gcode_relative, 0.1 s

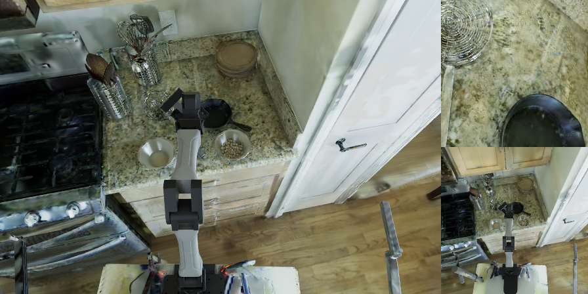R 564 -8 102, 77 15 -62, 51 -73 46, 47. Camera -88 -86 966, 52 -1 -86, -2 -100 0

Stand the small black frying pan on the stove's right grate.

G91 G1 X5.8 Y0.7 Z-4.2 A0.0 B0.0 C0.0 S47.1
